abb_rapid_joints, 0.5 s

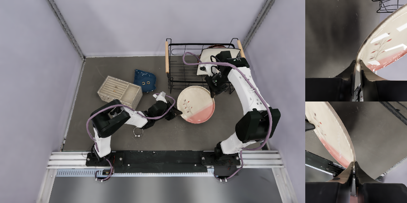R joints 5 90 88 -75 -9 -21, 285 -265 196, 18 17 -97, 47 -88 -7, 5. L joints -56 109 45 39 0 -73, 247 -108 66, 51 -74 -43, 0 -50 86, 10. Camera -160 18 946, 48 3 -88, 0 -100 -3
T_ROB_R: MoveAbsJ [5.4,89.7,87.5,-75.5,-8.6,-21.5], vmax, fine, tool0;
T_ROB_R: g_MoveTo 4.6;
T_ROB_L: MoveAbsJ [-55.7,109.0,44.5,39.1,-0.3,-72.9], vmax, fine, tool0;
T_ROB_L: g_MoveTo 9.8;

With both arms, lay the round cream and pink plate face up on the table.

T_ROB_R: MoveAbsJ [3.0,84.6,68.7,-64.0,-19.1,-7.9], vmax, fine, tool0;
T_ROB_R: g_MoveTo 0.0;
T_ROB_L: MoveAbsJ [-45.7,100.4,44.4,17.0,19.6,-59.2], vmax, fine, tool0;
T_ROB_L: g_MoveTo 0.0;
